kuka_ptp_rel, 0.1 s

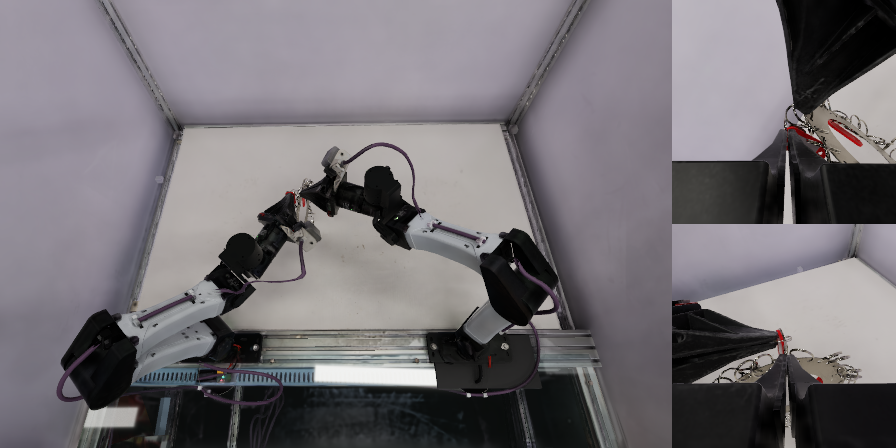R joints 45 91 58 31 -24 2, 300 88 253, 36 93 -3, 93 -36 -3, 1. L joints -43 54 19 41 -12 55, 289 123 245, 85 -52 11, -23 -55 -80, 2. Camera -178 8 951, 49 1 -87, 0 -100 -1

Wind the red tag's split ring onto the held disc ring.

R: PTP_REL {A1 0.00, A2 0.04, A3 -0.05, A4 0.05, A5 -0.01, A6 0.07}
R: GRIP(0.0)
L: PTP_REL {A1 -0.04, A2 0.00, A3 0.00, A4 0.00, A5 -0.07, A6 0.00}
L: GRIP(0.0)
